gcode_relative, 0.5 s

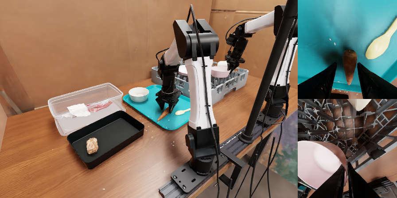R 310 -378 130, 11 7 -99, -73 -67 -13, 4. L 326 114 28, 2 -1 -100, -95 -31 -1, 49. Camera -173 564 475, 72 -49 -50, -57 -82 -1

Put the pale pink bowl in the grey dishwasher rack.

T1 G91 G1 X0.4 Y0.1 Z-1.5 A0.4 B0.2 C0.0 S0.0
T2 G91 G1 X0.0 Y0.1 Z0.2 A0.1 B0.2 C0.4 S49.5
